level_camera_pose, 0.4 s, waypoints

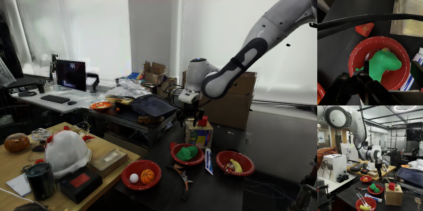R 156 395 754, -4 99 15, 99 2 13, 67. Camera 586, 0 35 94, 100 0 0
R539599438496599515599502513067

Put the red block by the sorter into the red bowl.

R525618448495597524598500517067
